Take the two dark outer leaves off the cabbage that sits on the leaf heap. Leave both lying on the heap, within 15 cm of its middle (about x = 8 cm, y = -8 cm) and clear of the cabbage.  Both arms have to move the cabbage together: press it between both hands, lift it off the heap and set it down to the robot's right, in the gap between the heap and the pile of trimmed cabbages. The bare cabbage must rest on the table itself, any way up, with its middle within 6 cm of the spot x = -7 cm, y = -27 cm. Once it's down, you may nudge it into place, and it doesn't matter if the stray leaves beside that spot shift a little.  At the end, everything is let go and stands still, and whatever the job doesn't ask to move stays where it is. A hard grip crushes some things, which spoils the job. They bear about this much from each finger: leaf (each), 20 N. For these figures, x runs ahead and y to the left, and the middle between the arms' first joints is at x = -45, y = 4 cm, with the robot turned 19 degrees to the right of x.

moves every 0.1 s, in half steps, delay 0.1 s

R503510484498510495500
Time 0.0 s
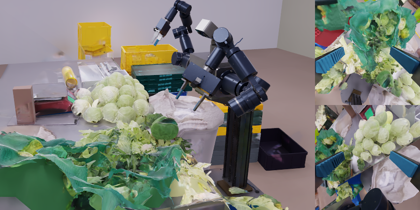C520 R495601824447582479522537590091e559582883 L530626588446581480427465558092e597604555

R507514469493520491500
R511530440487534483474
R516542421483544475475
R519552405483552471490
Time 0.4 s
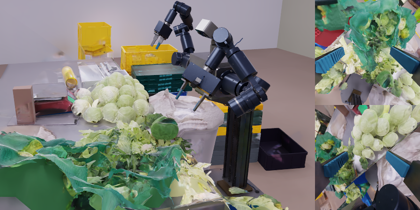C520 R498608812454588484548539579068e560573875 L530626588446581480427465558092e597604555

R521556395482558468500
R520558390482558468500
R521558388482560468500
R521558388480560465500
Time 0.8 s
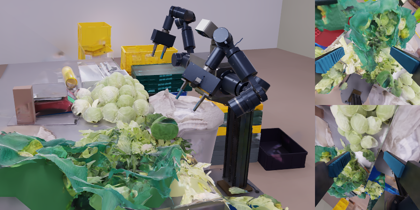C520 R503622789472595488585530543067e559557855 L531626588446581480427465559092e597604555

R521558388480558465500
R521558388480558467500e444464418
R519558388480560467500e434474430
R520558386480558467500
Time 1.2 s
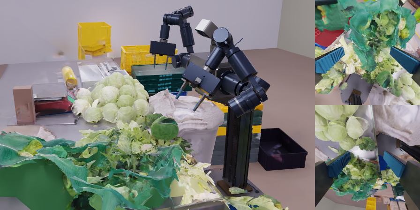C520 R507635765491598482600508495067e551548836 L531626589446581480427465559092e597604555

R520558386480558467500
R520558386480558467500e418496445
R520558386480558467500e406504454
R520558386478556467500
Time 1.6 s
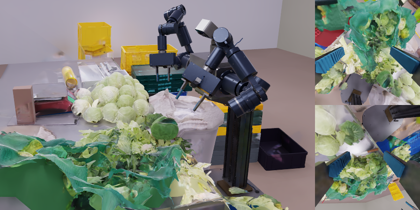C520 R512648741505595468585480452067e536547822 L531626589446581480427465559092e597604555

R520558386478556467500
R518558383479560465500
R520558384480558467500
R518558390481554470500
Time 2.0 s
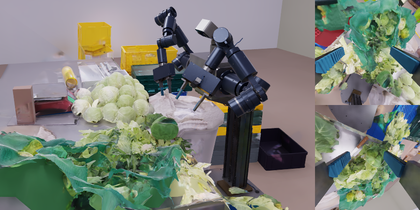C520 R516662717510586451548452426067e521551807 L531626589446581480427465559092e597604555

R517558393480550472500
R513554409486536480500
R512550426490522486500
R506536447494512494500
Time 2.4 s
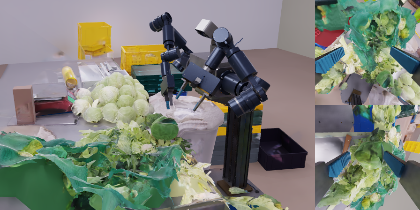C520 R520674698509579440517439422067e515558790 L531626589446581480427465559092e597604555

R503526467
R498510482
R496498492
R496492494
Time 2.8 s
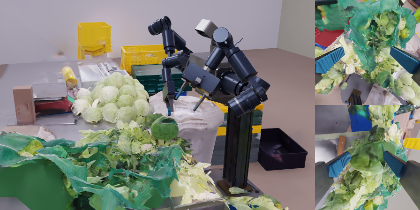C520 R521678695509579439515439422067e513561783 L531626589446581480427465559092e597604555

R496492494
R496492494
R498492495
R499496497
hold
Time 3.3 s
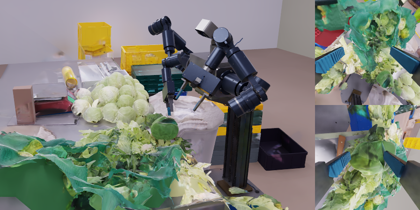C520 R521678694508579439515439423067e513562782 L531626589446581480427465559092e597604555

hold
R500506494
R500514487
R501522479
R501528475
R504526478
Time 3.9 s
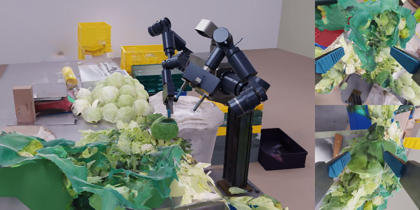C520 R520682690508579439515438423067e513564778 L531626589446581480427465559092e597604555

R504524482
R503518486
R501512490
R500506494500500500495
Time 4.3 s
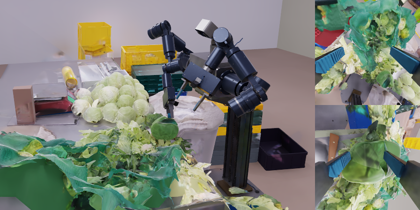C520 R521685687508579439515438423067e513567774 L531626589446581480427465559092e597604555

R501502498500500500495
R500500500500500500492
R500500500500500500492
R500500500500500500492
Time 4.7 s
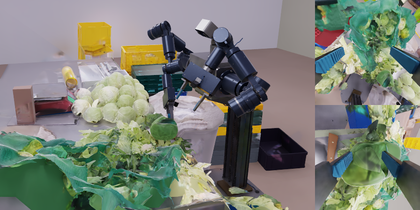C520 R521686687508579439515438423057e513567773 L531626589446581480427465559092e597604555

R500500500500500500492
R500500500500500500492
R500500500500500500492
R500500500500500500492
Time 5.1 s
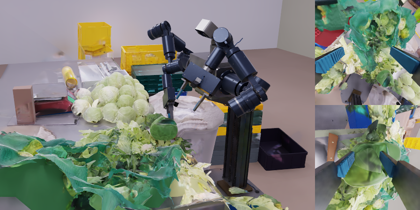C520 R521686687508579439515438423049e513567773 L531626589446581480427465559092e597604555

R500500500500500500495
R502500501500500500495
R503496503500500500506
R504492506
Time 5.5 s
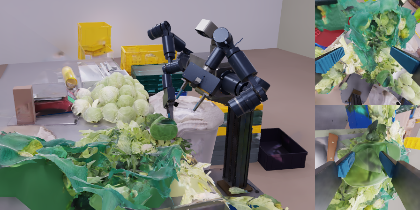C520 R521685687508579439515438423049e513567774 L531626589446581480427465559092e597604555

R509482510
R515470512e528474516
R514454514e532466529
R512444513
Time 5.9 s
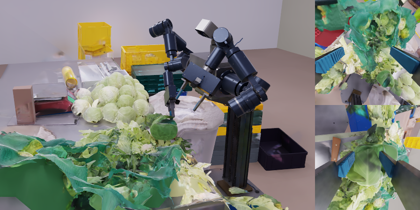C520 R524680689508579439514439422048e516563777 L531626589446581480427465559092e597604555

R509452510
R508462507
R505480504
R501494503
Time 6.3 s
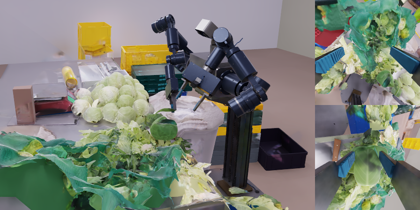C520 R525672691508579439516438423048e519558782 L531626589446581480427465559092e597604555

hold
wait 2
R480500491502494505500
R462500482506488513500
R433502468510478525500
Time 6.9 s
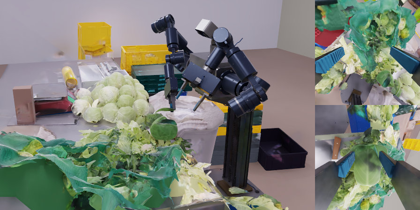C520 R521672689507580441521441422048e517560782 L531626589446581480427465559092e597604555

R409502457514470533500
R394508452518464538500
R385514448519460541500
R383526448519460541500
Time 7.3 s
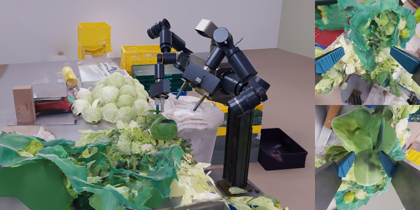C520 R499673679497587451556461427048e510569774 L531626589446581480427465559092e597604555

R385532448519460541500
R394538452517462540500
R400544454516466538500
R426548463513474528500
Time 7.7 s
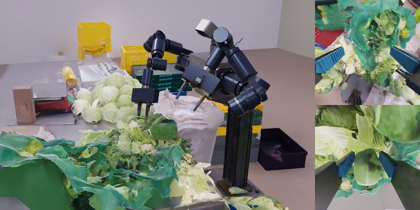C520 R475679668483590459583491445048e504584763 L531626589446581480427465559092e597604555

R450550474508482518500
R473544486506490508500
R492540493
R501528498
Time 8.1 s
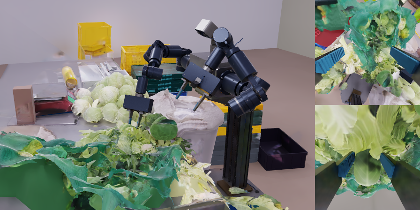C520 R468689664479590462587500451048e502595757 L531626589446581480427465559092e597604555

R500516500
R500506500499500502525
R500502500499500502525
R500502500500500500511e492504504
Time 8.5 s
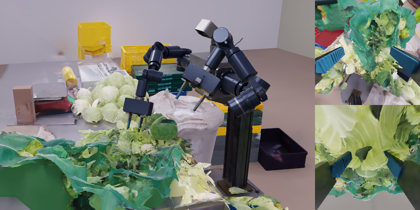C520 R468691664479590462587500451074e502597756 L531626589446581480427465559092e597604555

Re492506504
hold
hold
hold
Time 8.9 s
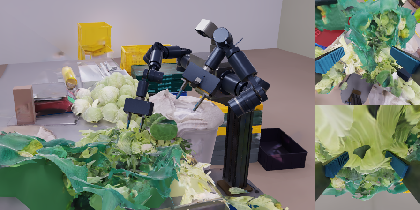C520 R469691664479590462587500451074e502597756 L531626589446581480427465559092e597604555

hold
hold
hold
hold
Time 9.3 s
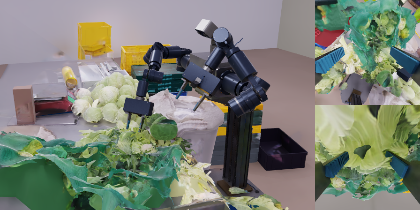C520 R469691664478590462588500452074e502596756 L531626589446581480427465559092e597604555

R501488503
R504476506
R512460513495502496500
R520448520489502494500
R538438531476508485495
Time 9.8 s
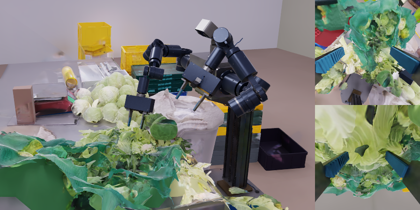C520 R472684667481589459587497451074e502588763 L531626589446581480427465559092e597604555

R557434537464512476495
R572434547449518469492
R587438552439522463492
R596450553441520462492
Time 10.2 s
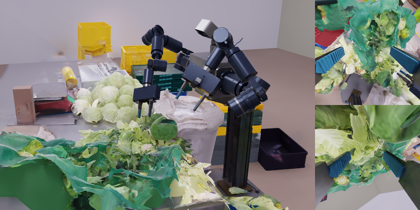C520 R488672676493573432575458448063e503572777 L531626589446581480427465559092e597604555

R599462550445516463492
R603484545455512465492
R607502540463508466492
R596520524473504473492
